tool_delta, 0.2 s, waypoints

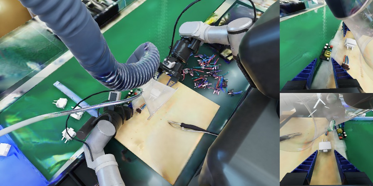R 86 811 518, -53 50 -68, -79 -1 61, 58. L -68 823 446, 26 51 82, 96 -9 -25, 53. Camera 844, 0 86 52, 100 0 0

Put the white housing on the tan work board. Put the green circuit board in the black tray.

R499497522500500501442 L508504521499500501447
